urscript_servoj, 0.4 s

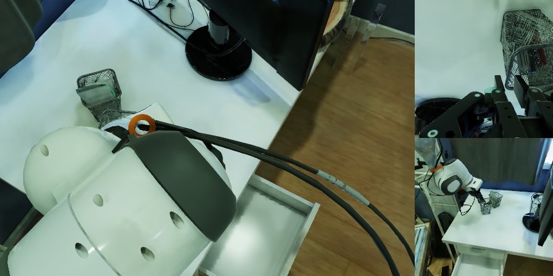R joints 68 26 -27 -145 25 196 27, 486 280 145, 52 8 -85, 7 99 13, 20. Camera 38 96 1051, 44 3 -90, 7 -100 0
servoj([1.1802, 0.4616, -0.4752, -2.5233, 0.4310, 3.4187, 0.4652])
rq_move(198)

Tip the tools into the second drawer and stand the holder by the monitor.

servoj([1.1485, 0.4974, -0.4554, -2.4770, 0.4114, 3.4289, 0.4777])
rq_move(197)
